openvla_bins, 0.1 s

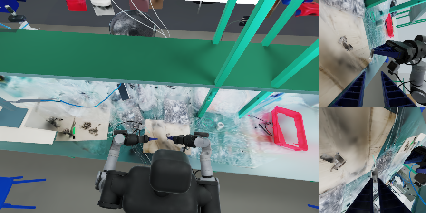R 70 245 1276, -77 8 64, -64 3 -77, 11. L -31 246 1243, 92 0 38, 37 -23 -90, 31. Camera 1367, 2 -45 -89

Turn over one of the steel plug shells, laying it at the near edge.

126 127 124 123 118 137 0 131 128 128 122 136 128 74
